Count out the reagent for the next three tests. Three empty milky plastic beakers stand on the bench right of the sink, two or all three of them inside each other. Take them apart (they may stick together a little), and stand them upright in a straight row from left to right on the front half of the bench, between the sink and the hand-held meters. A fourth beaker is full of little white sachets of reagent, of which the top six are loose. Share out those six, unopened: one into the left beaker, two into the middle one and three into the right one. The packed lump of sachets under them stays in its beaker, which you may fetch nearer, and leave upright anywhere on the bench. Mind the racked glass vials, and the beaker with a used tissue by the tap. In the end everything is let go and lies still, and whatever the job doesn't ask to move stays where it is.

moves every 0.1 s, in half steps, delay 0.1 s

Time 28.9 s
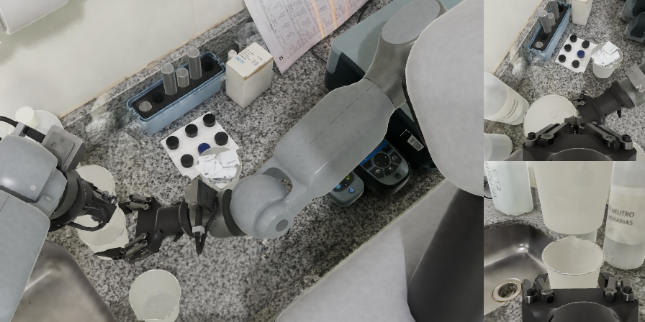C561 R441746352410544503503500600071e575682405 L453708350515591538588506452004e452584250

L496498499
hold
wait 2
R511496499 L501500498
R524492497500496500490 L503500500
R528490498 L507500498
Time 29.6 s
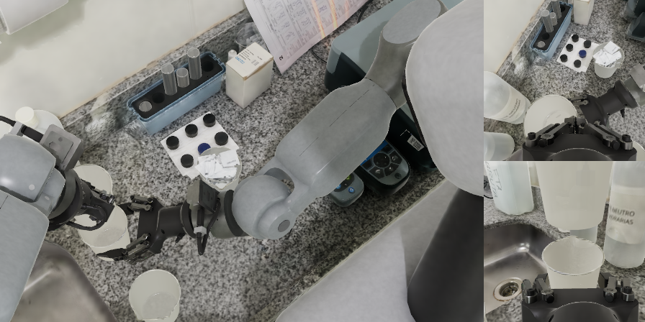C561 R443746351411545502502500600071e576682405 L452708350514591538588506453004e453584250

R527486502502496501490 L508500497
R526482501502496501490 L510500498
R526482504502496501490 L508500499500502500497
R526482501502496501490 L508500499
R521484503502496501490 L507498498
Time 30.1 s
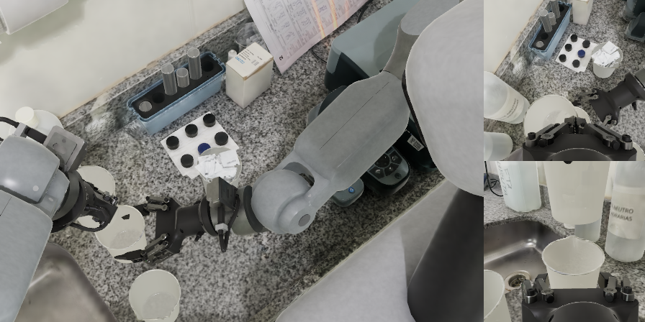C561 R450744350411545498498500600071e583679407 L453708349514591538588506453004e453584250

R521486500 L510498498500504500497e510492504
R523486501500496503490 L513498498e510492504
R525488498 L512500495500504500497
R526488501502498501490 L514500493
R525488498 L514500496500504500497
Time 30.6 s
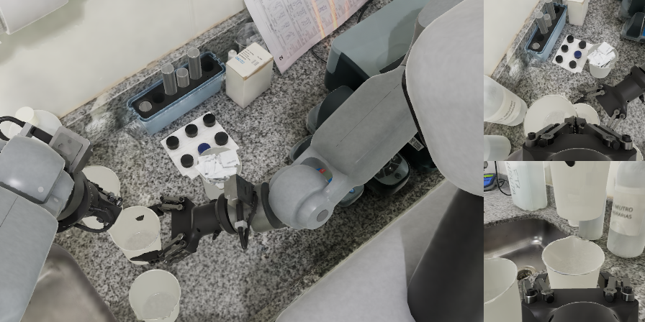C561 R457743349411545495495500600071e589677408 L455707349515591538587506451004e454583250

R525486498502496501490 L514500496
R525486498 L514498496
R520488501500498503490 L513498498500504500497
R521490500500496503490 L515498498
R524490500 L517498496500506500497
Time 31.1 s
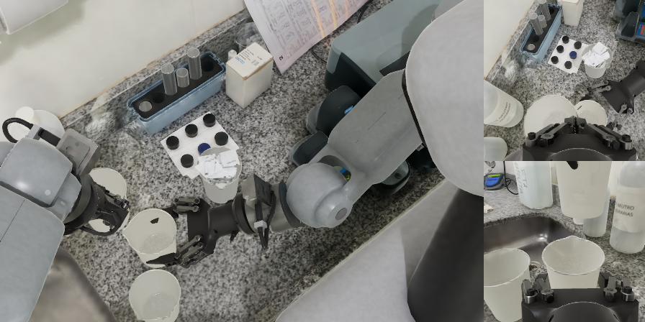C561 R464742347411545492491500600071e595675408 L458707348516591537586506449004e455582249

R527490500502498501490 L520496496500506500497
R527490497502496501490 L520496496500506500497
R525490498 L521498494
R526490501500498503490 L519498493500506500497
R525488498500496503490 L519498493
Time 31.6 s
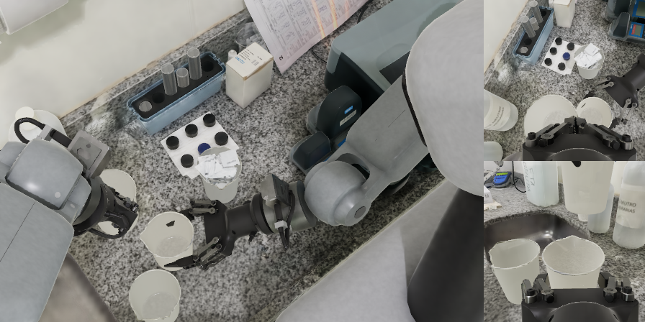C561 R471742345412545490488500599071e602673408 L462707347517592537584506446004e456582249

R521490500 L517498496502504501497
R521490503502498501490 L520498496502506501497
R526492504502496501490 L524496494501506498497
R526492507500496503490 L525496493500506500497
R526492510500496503490 L525498493500506500497
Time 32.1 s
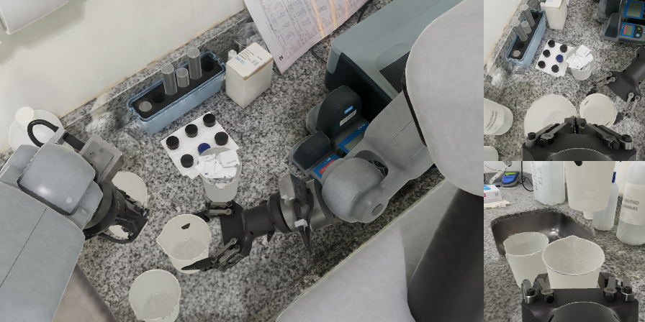C561 R478741344412545486484500599071e609670407 L466706345518591536582507443004e457581247

R527492508 L525498493500508500497
R526490510502498501490 L524498494500506500497
R526490504500496500490 L524496494500506500497
R520490507 L522496493500506500497
R521492513500498503490 L525498493500506500497
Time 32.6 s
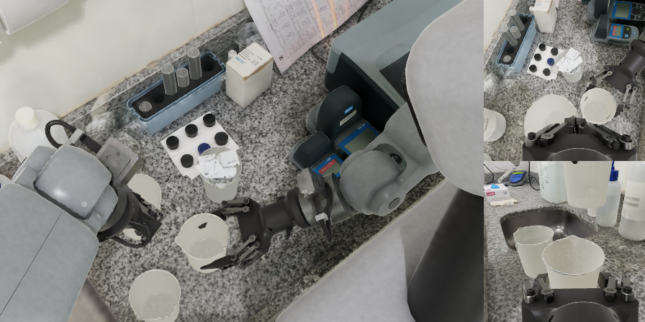C561 R485741344413546483481500598071e618667405 L471705344519591535579507439004e458580246

R524494513500496503490 L528500492500508500497
R525496520502498501490 L529500491501508498497e497504492
R524494521503498503490 L530498489501508498497e495504490
R524492518503496503490 L530498489500508500497
R525494517 L528498490500510500497
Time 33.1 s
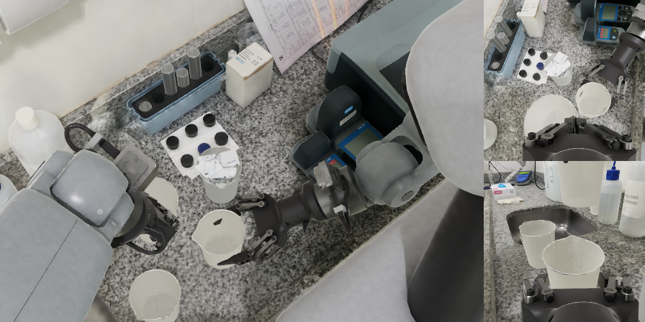C561 R492741346413545479477500597071e627664402 L477705342522591534576506435004e459580245

R524494518502498501490 L528500490500510500497
R519494514 L525500493500508500497
R517496517500498503490 L525506493500508500497
R520500517 L525514490500510500497
R521506521502498501490 L526520485500510500497
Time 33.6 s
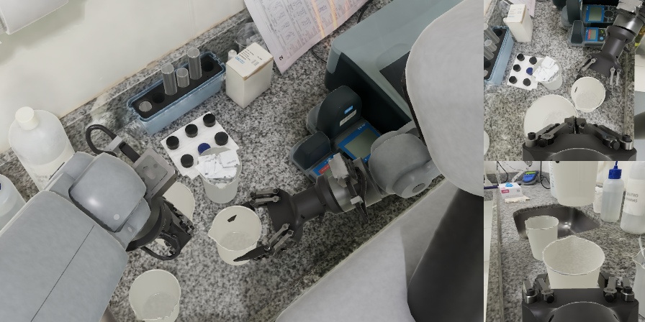C561 R498742348414545476474501596071e635661398 L483706340524591533571507430004e459580245

R520504520 L527520487500510500497
R520504520503498503490 L527520487498512499497
R520504517503496503490 L526520488498512499497e482510511
R518506519 L523518488500510500497e484510510
R508502515 L519520490500510500497
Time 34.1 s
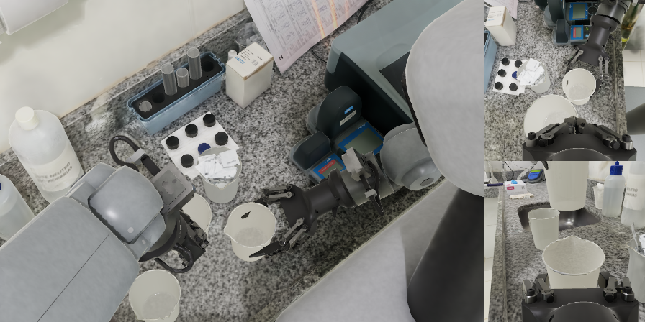C561 R504744351415545473470500596071e641659395 L488710337526592531565507424004e457581248

R501500508 L514526491498510499497
R496498505 L509530492498508499497
R496500505 L508530491500508500497
R497500503 L509530489500508500497
R496500502 L509530489498508499497
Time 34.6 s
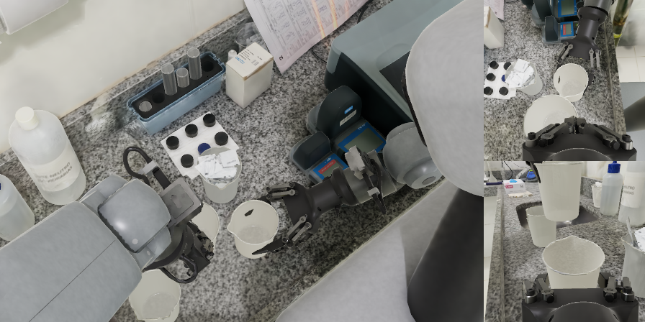C561 R505745352415545474471500596071e642659394 L490717336528591529559507420004e453583253

R496500502 L509530489498508499497
R496498502 L507530492498508499497e476518521
R497498503 L507532492498508499497e476520521
R497498503 L507530495501506498497
R497498503 L507528495501506498497
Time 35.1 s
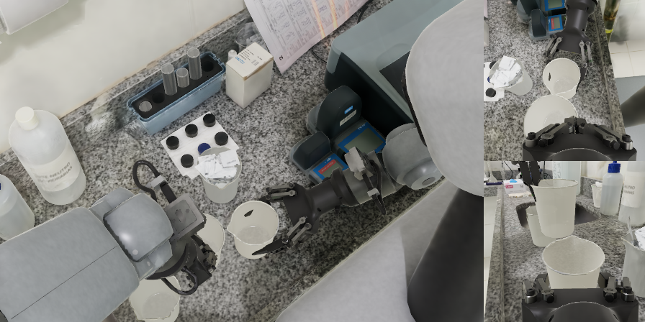C561 R505746352414545474471500596071e642659394 L492724334530592526553507416004e449587259

R499498502 L507530492498506499497
L507530492498506499497
L504526495500506500497
L501518496
L503518497500504500497
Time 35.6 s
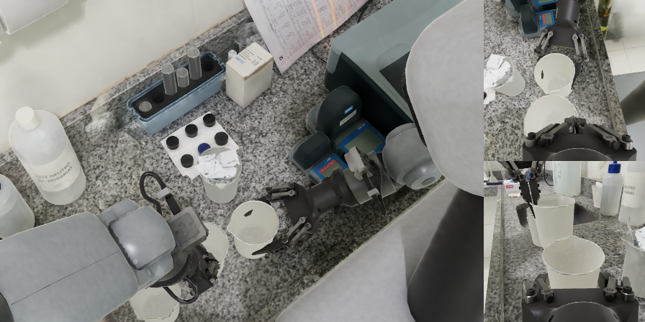C561 R505746352414545474471500596071e641659394 L493731333532592525549507413004e446590265

L501518498
L501518498
L501518498
L501516498498502499497e486518509
L501514498e486516507
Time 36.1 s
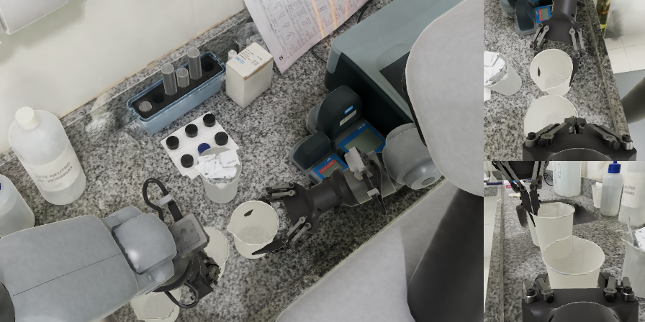C561 R505746352414545474471500596071e641659394 L493735333532592524548507412004e444592268

L502512501501502498497
L503510500
L503510500
L503510500
L502510501
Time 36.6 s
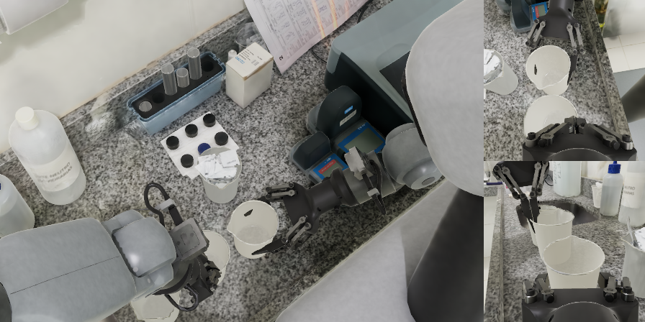C561 R505746352414545474471500596071e641659394 L493738332533591524547506412004e442595270

L500510500500502500497
L501510498
L501510498
L503510500500502500497
L503510500
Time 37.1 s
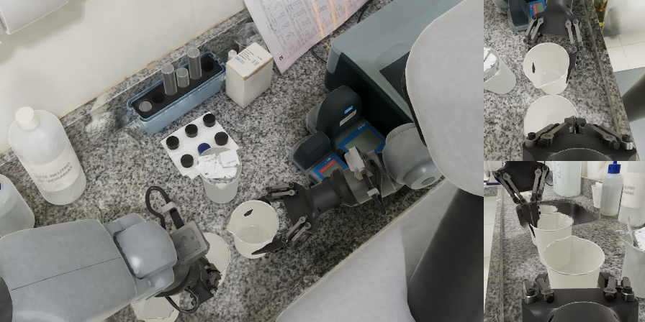C561 R505746352414545474471500596071e642659394 L493740332533592524546506412004e441596272

L502510501
L502508501501502498497
L500504500
L500502500
hold
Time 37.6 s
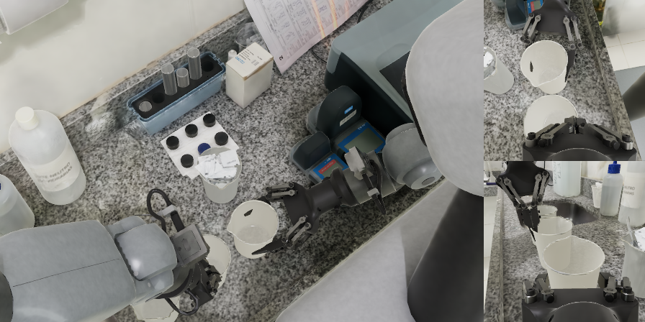C561 R505746352414545474471500596071e642659394 L493742332533591524545507411004e441597273

hold
R498500499500500500519 L502500501500500500521
R498500499500500500519 L502498501500500500521
R510494501498500499515 L503488500500500500517
R520490504 L501476498500500500505
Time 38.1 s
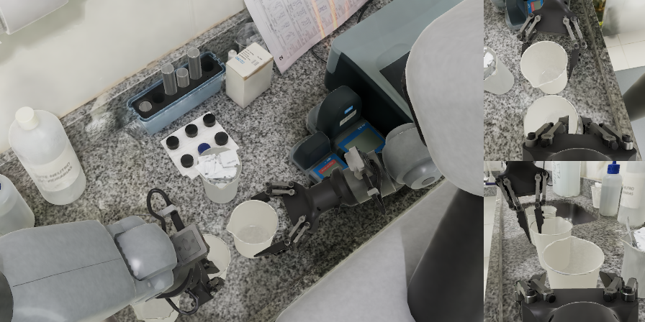C561 R505745352414545474471500596087e642659394 L493742332533591524545507411021e441597273

R526488512 L500470500
R528488514 L500470500
R528490511 L503470500
R528490511 L503470500
R528490511 L503470500
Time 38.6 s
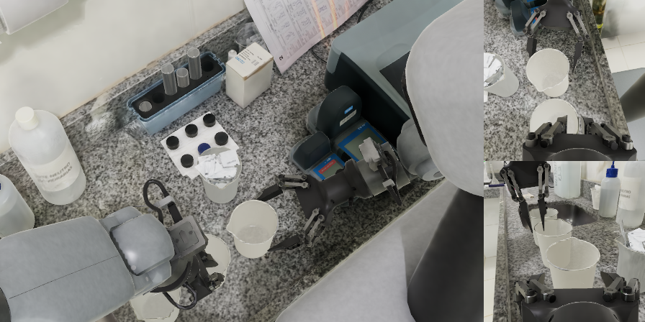C561 R511742354414544473470500596088e650656387 L493735332533591524546507411023e443593268

R519494509 L501478498
R519492509 L502484501500502500500
R523490507 L502484504499504502500e502496491
R526488512 L499480513
R526488512 L498478514500504503500
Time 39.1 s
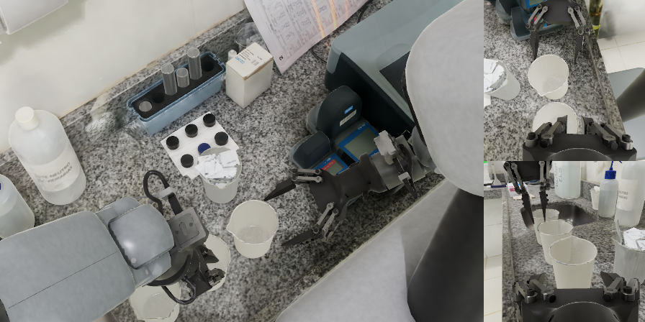C561 R516739355415545473470500595088e657654380 L494730333533592522544506410023e445591264

R525488514 L497480513
R526488512 L498480511500504503500
R526488512 L498482511499504504500
R518492510 L498488509
R508498507 L497492516500508506500
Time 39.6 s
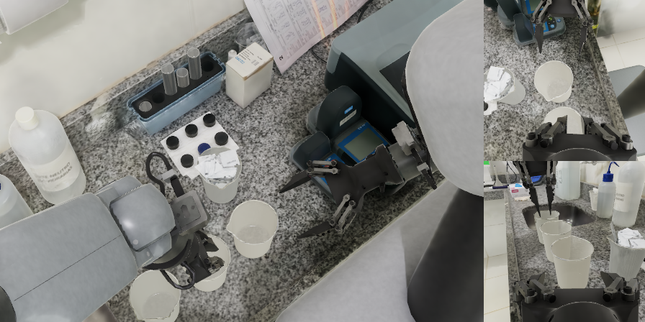C561 R522736358414545474471500596088e664653371 L493726335532592521541506409023e448588264

L497494524498514509500
L496496531496516510500
L496496529498514509500
L498498527498512509500
L499500528498514509500
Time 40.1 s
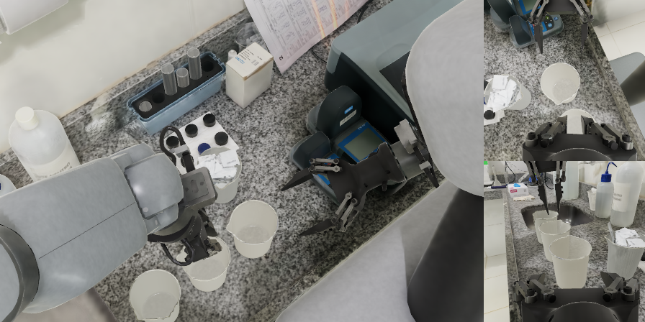C561 R523736358414545474471500596088e665653370 L493724341527595516530507405023e451586271

L498500530496516510500
L496500531498514509500e504508535
L497498521500508506500e491512516
L499500520498508506500
L500500524498512509500
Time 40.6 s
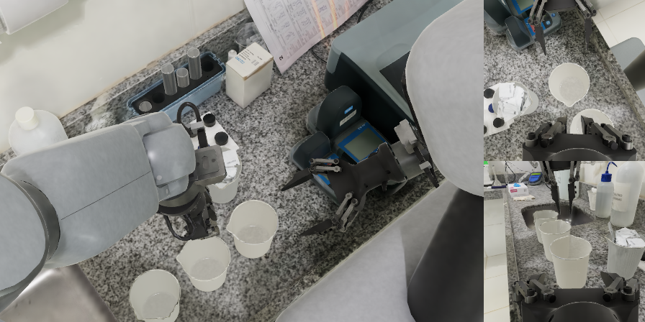C561 R523736358414545474471500596088e665653370 L492724347522597511519507402023e453587280

L498500533499514510500e502512534
L498500530498516509500e492518530
L500500521499510504500
L499498523498508506500
L497500524496512507500
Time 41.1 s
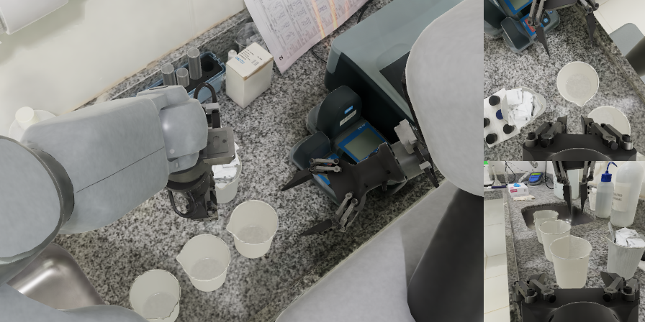C561 R523736358414545474471500596088e665653370 L491725353516598507508506400023e454589286

L498500533498514509500e492522530
L498500530498514509500e483528528
L504498522499508504500
L501498520499508504500
L500500518498510506500e491520519
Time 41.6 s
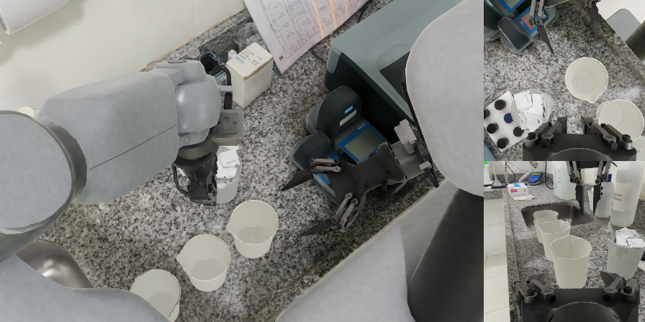C561 R523736358414545474471500596088e665653370 L491725360511599503497503400023e454592293

L499500523499510507500e484526521
L504500522499508504500
L501500520499508504500
L501500517499508504500e491520516
L499500513499506504500e481526510
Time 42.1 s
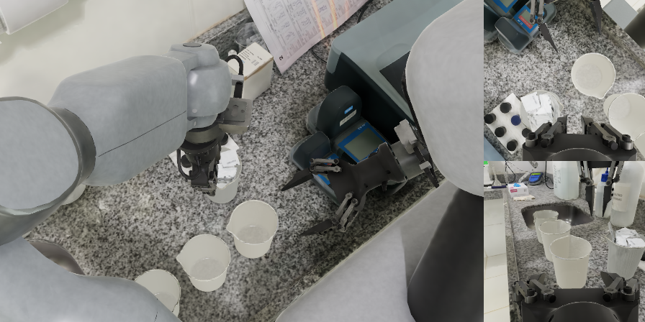C561 R523736358414545474471500596088e665653370 L490725364505600501489502401023e454595298

L504500511499504502500
L502498513500504503500
L501498511499506504500
L502500510497506503500e484524510
L501500511500504503500e475532507
